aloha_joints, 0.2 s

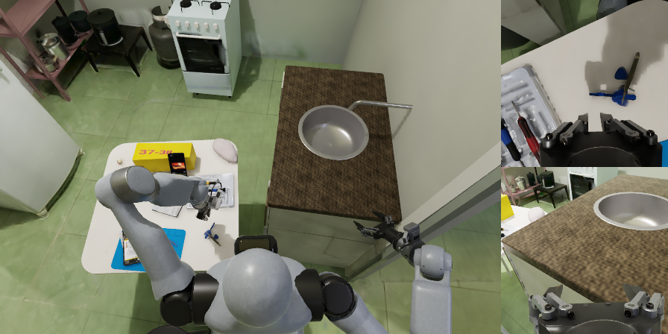R joints -132 50 109 123 51 -34 -56, 294 -435 242, 74 34 -58, 41 -91 -1, 90. L joints 109 67 -44 -112 -52 11 29, 389 208 61, 0 -1 -100, -92 39 -1, 19. Camera -110 8 1317, 52 -1 -85, -4 -100 -2
[1.903, 1.168, -0.769, -1.960, -0.908, 0.187, 0.504, 0.21, -2.298, 0.877, 1.897, 2.142, 0.897, -0.601, -0.974, 1.00]

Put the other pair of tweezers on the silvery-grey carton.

[1.885, 1.168, -0.750, -2.042, -0.836, 0.174, 0.460, 0.19, -2.298, 0.877, 1.897, 2.142, 0.897, -0.601, -0.974, 1.00]
